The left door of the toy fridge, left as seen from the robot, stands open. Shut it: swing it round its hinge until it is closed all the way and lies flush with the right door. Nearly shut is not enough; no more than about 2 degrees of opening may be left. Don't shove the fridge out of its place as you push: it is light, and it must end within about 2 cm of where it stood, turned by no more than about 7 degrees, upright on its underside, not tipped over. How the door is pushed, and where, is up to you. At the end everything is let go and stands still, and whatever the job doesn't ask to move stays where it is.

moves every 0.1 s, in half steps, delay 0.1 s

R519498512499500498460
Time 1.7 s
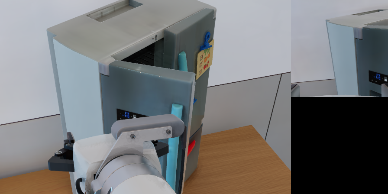C536 R480604366469535589595510529089e526630221

R539496524499500496460
R546494529499500498460
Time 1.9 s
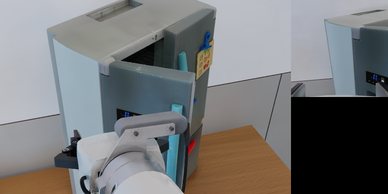C536 R483604368470535588595508530069e526629222

R546494527496500499460
R548494527496502499460
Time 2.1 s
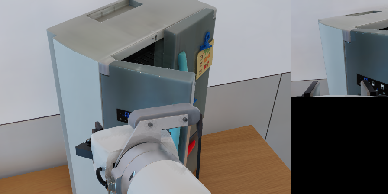C536 R487603370470536588595507530042e527627223

R550492528499502498465
R548496527499500496481
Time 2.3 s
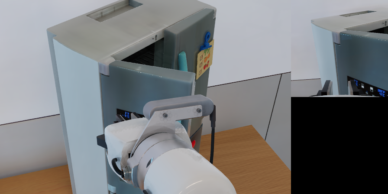C536 R492603373471537588595506529012e528624225

R548496527497500497496
R548496529497502497500
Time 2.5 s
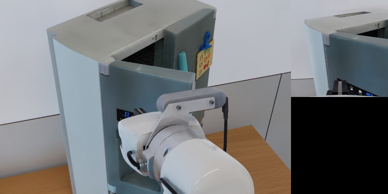C536 R497602376471539588595504530000e529623227

R548494529
R544498532499500498500
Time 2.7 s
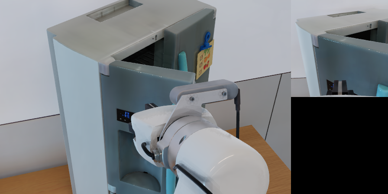C536 R502602379472540588596503529000e529620229

R544498534497500497500
R538498541497502497500
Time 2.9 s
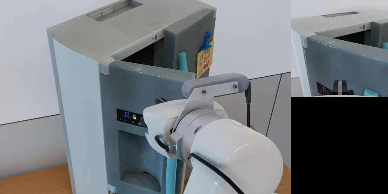C536 R506602382473540587596502529000e530618231

R532498545497502497500
R523502547499496498500
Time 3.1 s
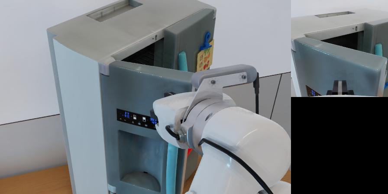C536 R510601386473542587596501529000e531615235

R521500548500492500500
R519502548498492501500
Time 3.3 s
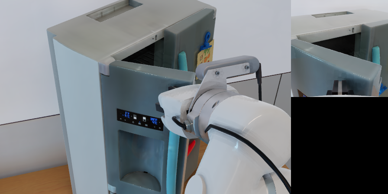C536 R512601390473542587595499530000e532613238

R516500549499492502500
R513500548499492502500
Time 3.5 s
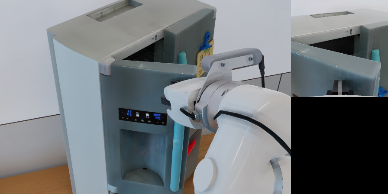C536 R513601396469542585594500535000e536610244

R513502548499492502500
R510500549500492500500
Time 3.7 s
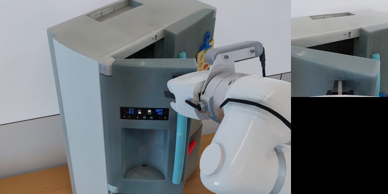C536 R514601401465542584592500538000e538608249

R509500551498494499500
R505500552499494502500
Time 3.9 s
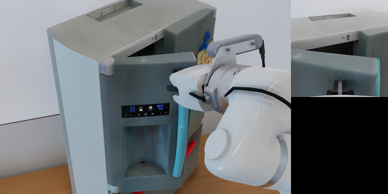C536 R515601406463542583591500541000e540607254

R503500551499492502500
R499500550500492500500
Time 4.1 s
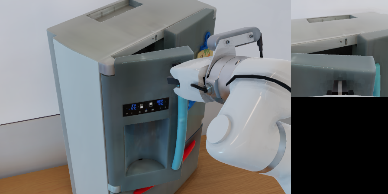C536 R514601411460542581590500544000e542605260

R501498546500494500500
R500500527
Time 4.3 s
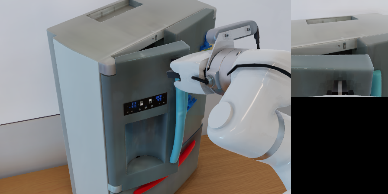C536 R514601416457542580588500547000e543604265

R499500523500496500500
R494500525
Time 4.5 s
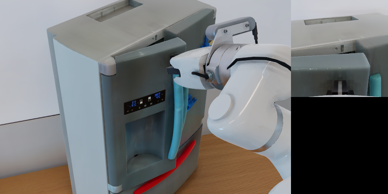C536 R514601419456542579588500548000e543604268

R495500524500496500500
R496500520
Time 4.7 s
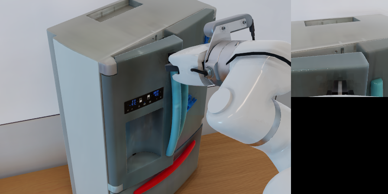C536 R513602421455542579587500550000e543603271

R499500516499498502500
R498500512
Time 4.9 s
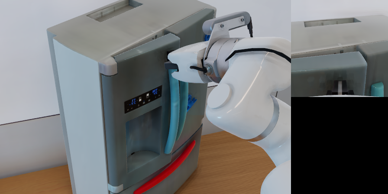C536 R512602423454542578586500551000e544603273

R499498510
R498498506500498500500
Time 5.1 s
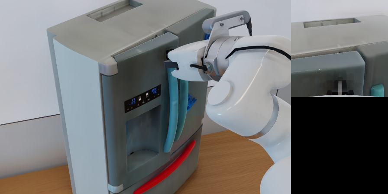C536 R512602424453542578586501551000e544603274

R496500505
R498500508
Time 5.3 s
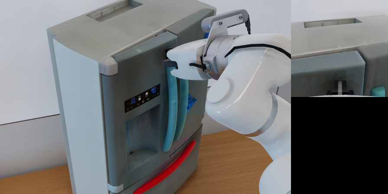C536 R512601425453542577585500552000e544603275

R496500507
R496500507
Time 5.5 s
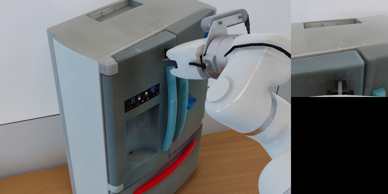C536 R511601426452542577585501552000e544603276

R497500503
hold
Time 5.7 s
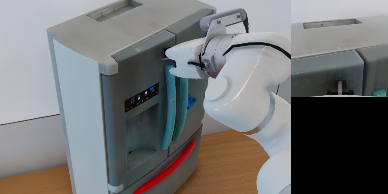C536 R511602426452542577585501552000e543602276

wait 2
R511496491501498498540
R520490483501496498540
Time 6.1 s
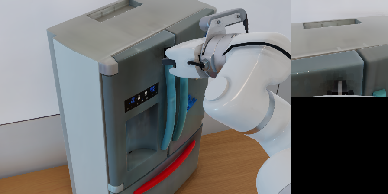C536 R511602426452542577585500553004e544603276

R531472474500500500540
R535462469500500500540
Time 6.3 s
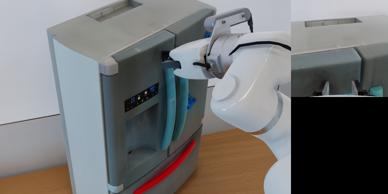C536 R513601424452543576585500553034e544603275

R534450471502500501540
R534444471502502501536
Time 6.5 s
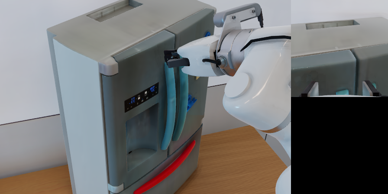C536 R517597421452544576584500554060e545604272

R520462483502502501521
R507484496502500501509
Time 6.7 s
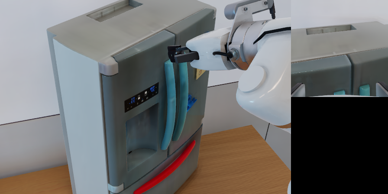C536 R520592418452543576585500553083e545604271

hold
hold
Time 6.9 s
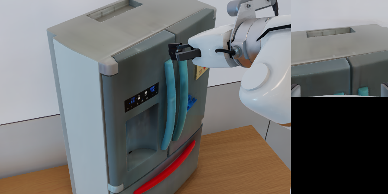C536 R520591418452543576585500553088e545604271

hold
hold
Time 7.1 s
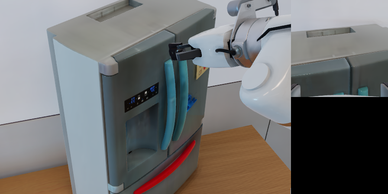C536 R520591418452543576585500553088e545604271

hold
hold
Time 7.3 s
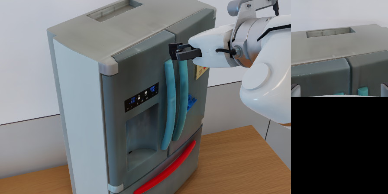C536 R520591418452543576585500553088e545604271

hold
hold
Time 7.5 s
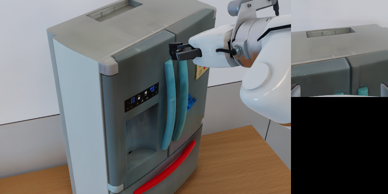C536 R520591418452543576585500553088e545604271

hold
hold
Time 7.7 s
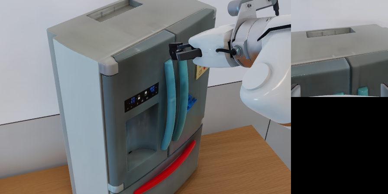C536 R520591418452543576585500553088e545604271

hold
hold
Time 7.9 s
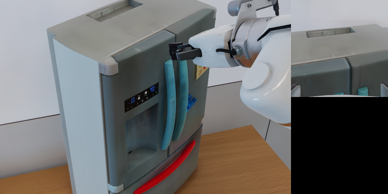C536 R520591418452543576585500553088e545604271

hold
hold
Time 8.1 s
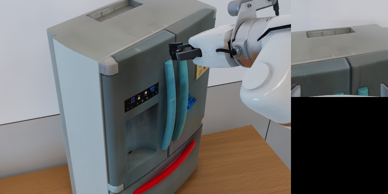C536 R520591418452543576585500553088e545604271

done
